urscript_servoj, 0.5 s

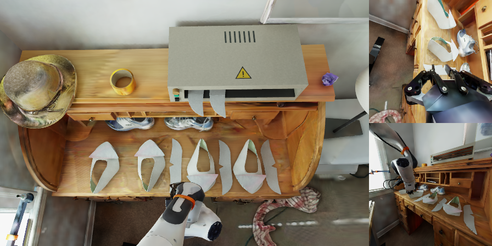R joints 3 5 -25 -152 78 136 -19, 426 -48 260, 37 55 -75, 83 15 53, 40. Camera 335 -145 1435, 34 8 -94, 16 -99 -2
servoj([0.0601, 0.0796, -0.4296, -2.6477, 1.3665, 2.3808, -0.3364])
rq_move(139)

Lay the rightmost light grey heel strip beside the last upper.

servoj([-0.0076, -0.0983, -0.5037, -2.5047, 1.0052, 2.1953, -0.0056])
rq_move(141)
